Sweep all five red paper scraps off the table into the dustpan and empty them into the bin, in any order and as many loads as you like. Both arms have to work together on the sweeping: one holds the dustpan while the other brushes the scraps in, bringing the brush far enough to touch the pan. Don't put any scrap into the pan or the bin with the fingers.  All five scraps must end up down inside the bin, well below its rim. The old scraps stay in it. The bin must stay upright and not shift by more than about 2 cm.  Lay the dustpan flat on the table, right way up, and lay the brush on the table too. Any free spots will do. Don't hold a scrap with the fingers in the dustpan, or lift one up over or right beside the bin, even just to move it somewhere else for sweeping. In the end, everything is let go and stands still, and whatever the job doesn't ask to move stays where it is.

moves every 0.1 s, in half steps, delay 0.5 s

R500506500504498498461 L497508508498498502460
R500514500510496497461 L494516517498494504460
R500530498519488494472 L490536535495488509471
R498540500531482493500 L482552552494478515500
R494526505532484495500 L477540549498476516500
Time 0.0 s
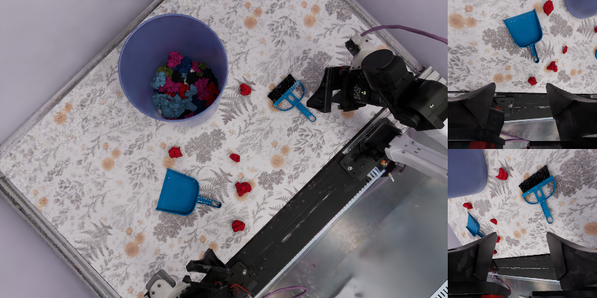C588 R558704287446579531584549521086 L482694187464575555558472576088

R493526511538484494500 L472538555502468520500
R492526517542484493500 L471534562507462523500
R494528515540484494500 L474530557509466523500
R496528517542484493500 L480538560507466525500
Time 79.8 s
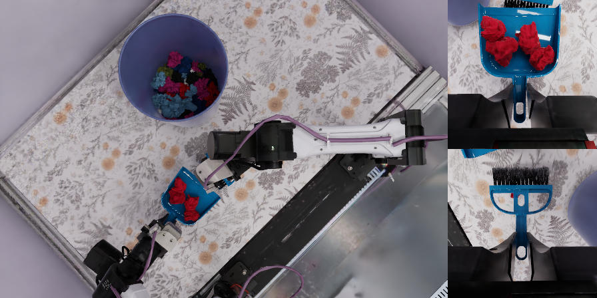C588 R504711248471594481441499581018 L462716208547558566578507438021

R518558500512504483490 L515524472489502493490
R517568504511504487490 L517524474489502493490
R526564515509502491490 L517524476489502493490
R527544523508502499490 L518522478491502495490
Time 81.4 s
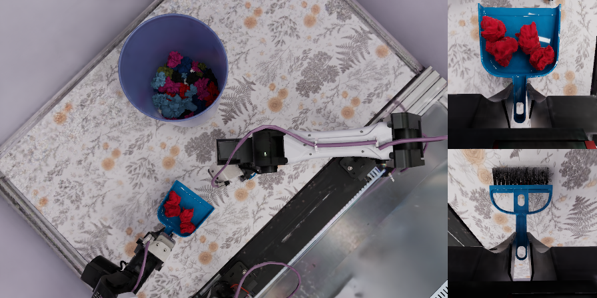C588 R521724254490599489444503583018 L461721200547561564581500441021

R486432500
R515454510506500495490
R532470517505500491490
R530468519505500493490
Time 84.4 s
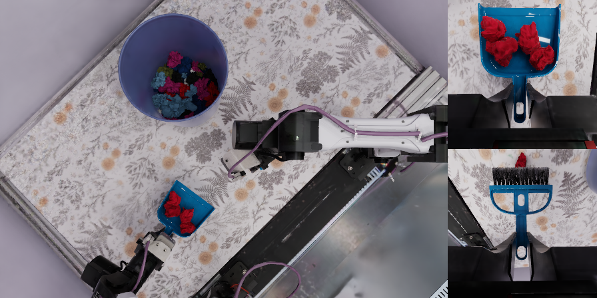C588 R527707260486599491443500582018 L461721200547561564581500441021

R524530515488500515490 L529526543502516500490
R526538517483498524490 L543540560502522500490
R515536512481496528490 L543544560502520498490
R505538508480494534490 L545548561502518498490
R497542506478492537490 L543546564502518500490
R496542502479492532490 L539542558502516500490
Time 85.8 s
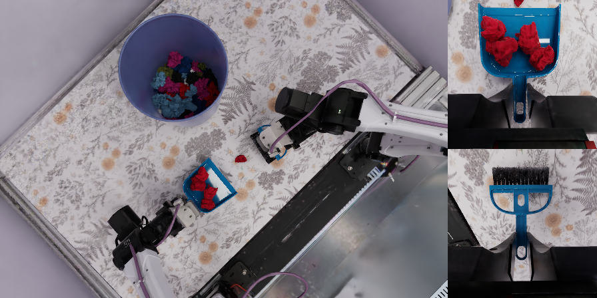C588 R544722268468592478446501584018 L475731219561563549562501422021

R462518484495496509490 L499540494488498515490
R464518482496496504490 L500538496488500515490
R466522480 L498534496490498515490
R472522479 L496530496492498515490
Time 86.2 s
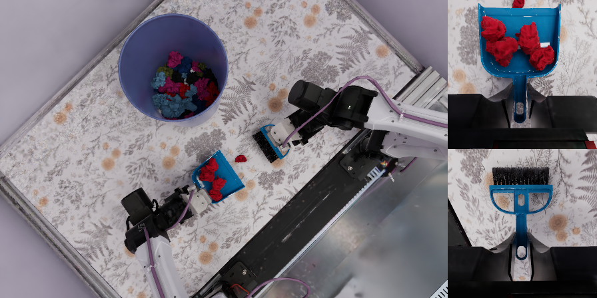C588 R546728269460588473445500583018 L479733225560567544558502418021

R474518483496500498490 L496526496491498513490
R474514483498500496490 L496522496493498513490
R474512481 L498518498495500511490
R474508485 L498516498497500510490
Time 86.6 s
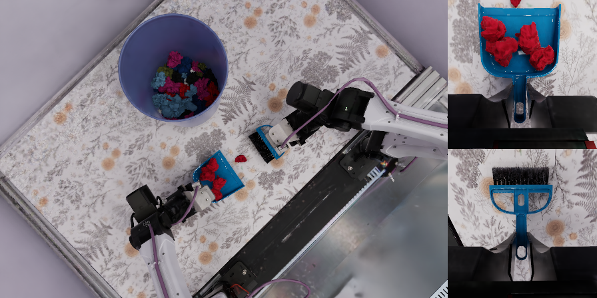C588 R543729269457586473443498582018 L479736225557572541558501418021

R475500491 L498516496497500508490
R473496495 L496516496497500508490
R473496495 L498514496497498506490
R473496495 L498512498499500506490
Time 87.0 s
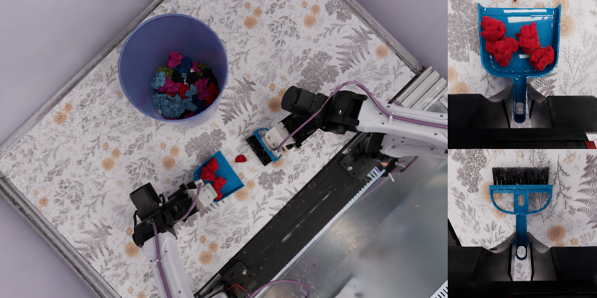C588 R542731267459587473442499582018 L479737225554574539558500418021

R473496495 L498508498
R475496497
R482498498
R490498499
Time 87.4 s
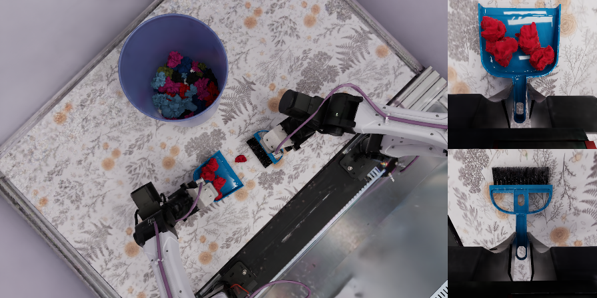C588 R542732266461588472442500582018 L479738224553576538558501418021

R496498498
hold
hold
hold
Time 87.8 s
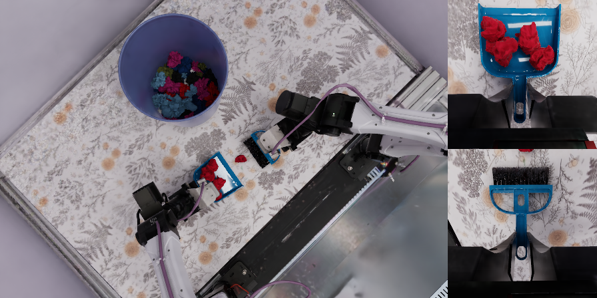C588 R539732266460587472443500582018 L479740224551577537558501418021

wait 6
R495500494 L498500500498500500490
R489500493498500502490 L496502496494500503490
R479502488 L496502498
R468502487 L494502497
R462500482 L494502499
R458498480 L494502497
R460498480 L494502499
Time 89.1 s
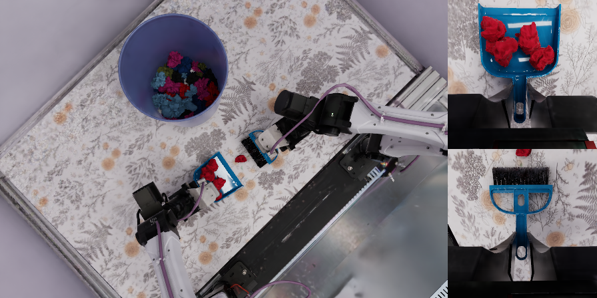C588 R538732266459587472443499582018 L479740224551577537558501418021

R460498482502506504490 L494502499
R460498486502506502490 L494502499
R458498486504506502490 L496502498
R458496488504506502490 L496504498
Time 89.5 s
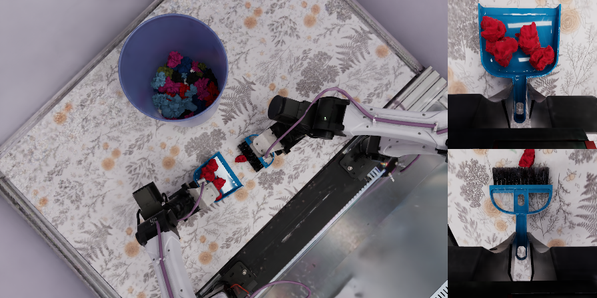C588 R534732262460587470441501581018 L479740224551577537558501418021

R460496488506506501490 L498504498
R462494488506508501490 L498504498
R461494490506508503490 L500504498
R463496490504508504490
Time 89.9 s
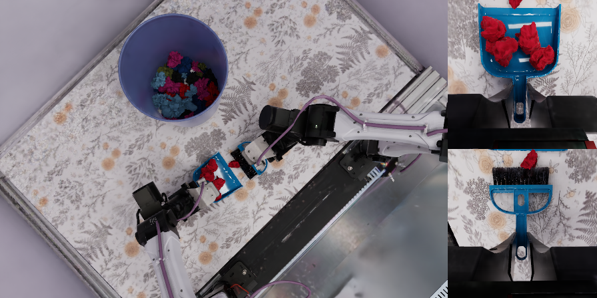C588 R529732258460586468440502580018 L478739224551578537558501418021

R463498490504506504490
R467498494504506504490
R472496497504504504490
R492514503504504500490
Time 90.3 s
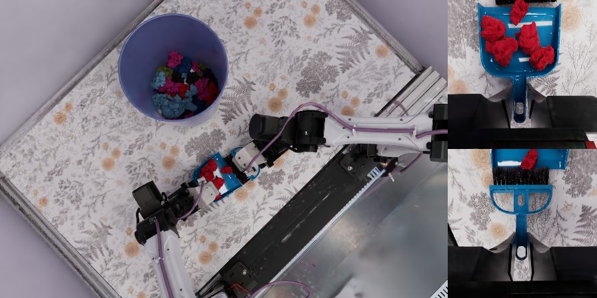C588 R524732254461586468440502580018 L478739224550578536558500418021

R509534505504504496490
R513540509506504495490
R515544508506504495490
R516508514504504498490
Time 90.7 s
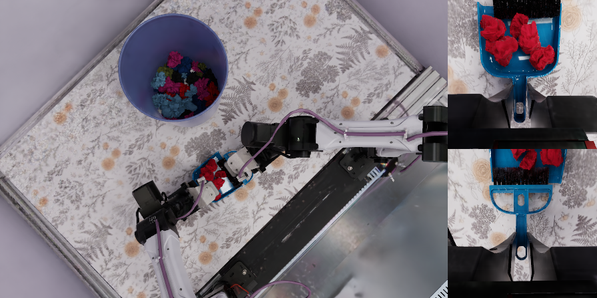C588 R519731251460586469440502580018 L478740224550579536558500418021

R517476522504504500490
R517470522504504500490
R527456527
R534452531
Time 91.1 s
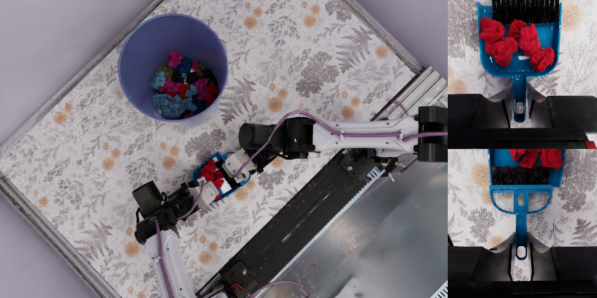C588 R518732251459586469440501580018 L478740224550579536558500418021

R536450534
R532450533
R525460523
R524468519
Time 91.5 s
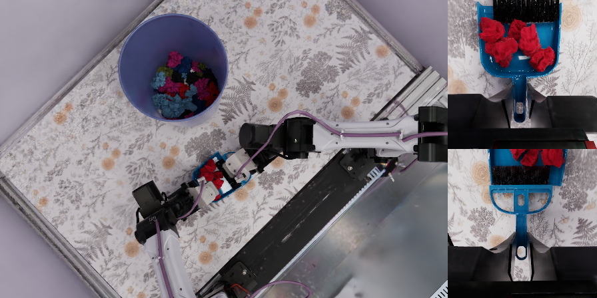C588 R519732251460586469440502580018 L478740224550579536558500418021

R522472518
R520472520
R516470520
R516468520503500506490
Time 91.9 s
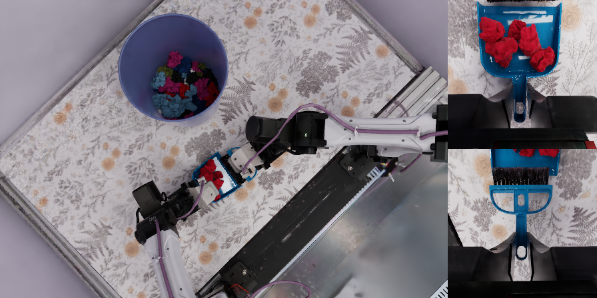C588 R523726254460587470442501581018 L478740224550579536558500418021

R516468518503500506490
R514474517
R510478515
R507484513
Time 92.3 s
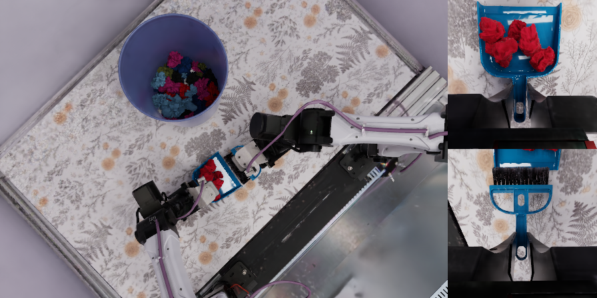C588 R525724255461587470441502581018 L478740224550579536558500418021

R505484511
R503484512
R503484512
R503486512
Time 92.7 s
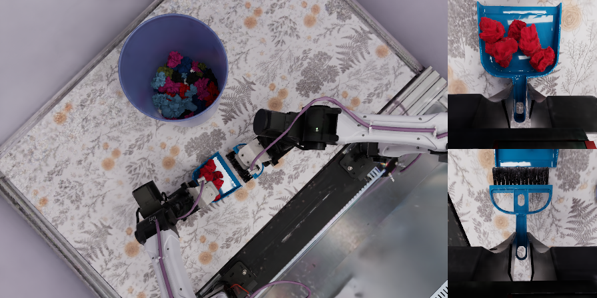C588 R526722256461587470441502581018 L478740224550579536558500418021

R501490508
R500496502
hold
hold
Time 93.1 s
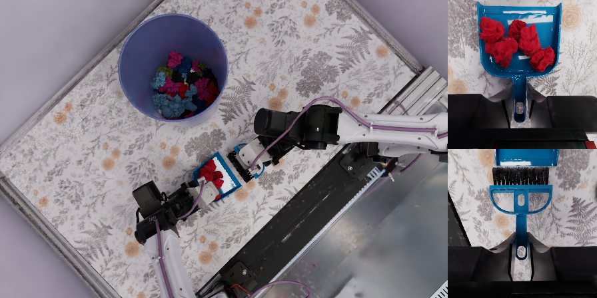C588 R527722256461587470441502581018 L478740224550579536558500418021

hold
R505502506 L498486502506498495490
R509504513 L496474504511496495490
R514504521498498502490 L500444500517494490490
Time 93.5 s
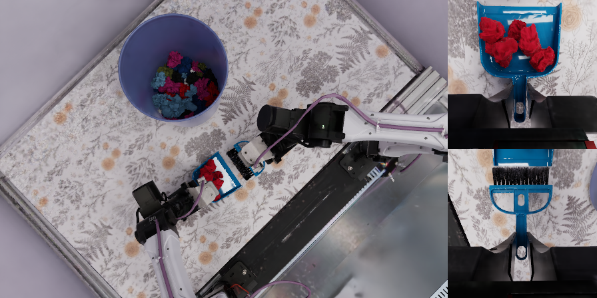C588 R527720258459586471441499581018 L478740224550579536558500418021

R521504528 L504414496525492485490
R525506525496496502490 L510394495528490483490
R528512517496496500490 L518380496532492482490
R529520509494494499490 L526378495530494483490
R529524505494494497490 L528376495528494483490
R524522501494494497490 L520396500525496487490
R522520500494496499490 L517390506525494489490
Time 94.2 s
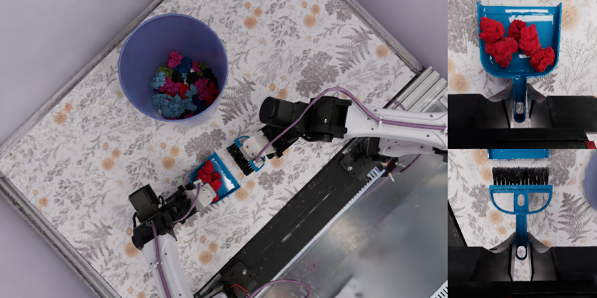C588 R527719261456585471442498581018 L476736222550577539561501421021

R522520498494496499490 L517384508525494491490
R524520499494496499490 L517372508525492491490
R518518500 L515386508523494493490
R516520498494496499490 L515384510523492493490
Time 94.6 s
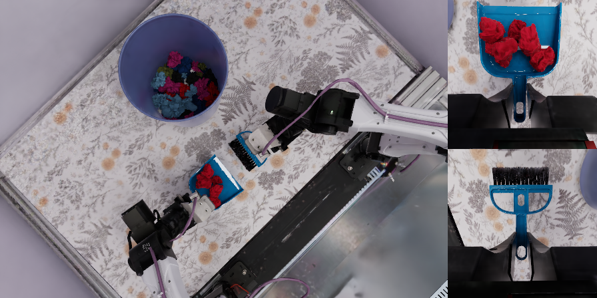C588 R529718265454583469441497581018 L479722219551571549565505424021

R518522496494496499490 L515386512521492494490
R518522496492498501490 L514374517521490494490
R515520494494498501490 L514388517522492496490
R511518495494498503490 L516386520522492496490
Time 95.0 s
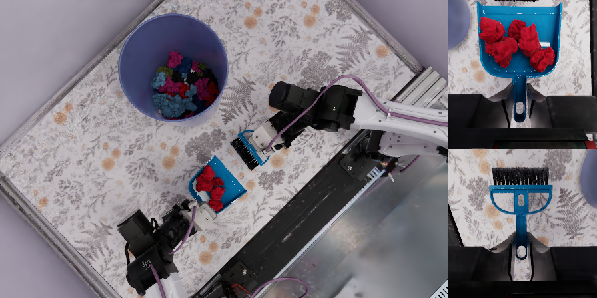C588 R530718266454582467440498580018 L480712219550568554567509426021

R508518495494496503490 L517388522518492496490
R508520497492496505490 L513376531518490498490
R508520497494498503490 L511392527518492500490
R506520497492498505490 L505402532514490498490
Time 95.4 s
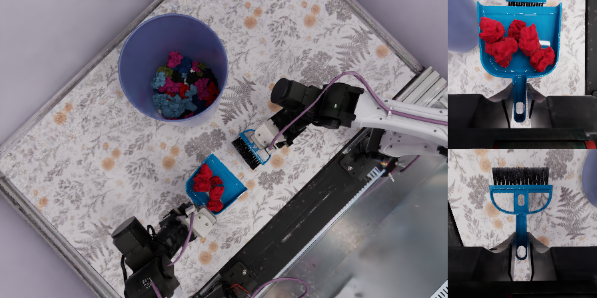C588 R532719266453582466439499579018 L480700220547565559570512430021

R506518495492496505490 L500410534508488497490
R506518497492496505490 L495396547508484499490
R506518497494496505490 L494414539508488499490
R508520495492496505490 L491424543506484495490
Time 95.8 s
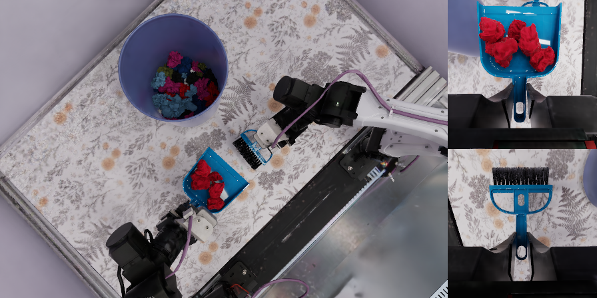C588 R532720266452580464439499579018 L481687223544562564574515434021

R508522495492496505490 L487428548501482494490
R508522497491496507490 L483416564501478494490
R506518497492498505490 L488428552504484496490
R508520497493496507490 L484440554505482493490
